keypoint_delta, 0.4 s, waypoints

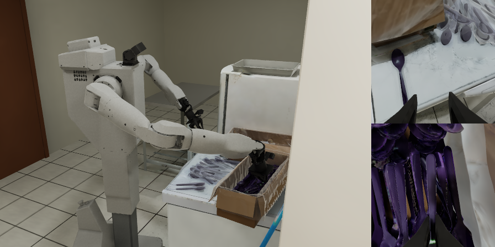R 386 812 1410, 33 91 25, 73 -8 -68, 7. L 100 786 2024, 54 65 -53, -70 0 -71, 34. Base. Head 6 55. Camera 917, 0 34 94, 100 0 0

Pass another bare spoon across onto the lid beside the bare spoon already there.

R503441497507498496497499505 L493486493484502493495503494 B500500500 E500501
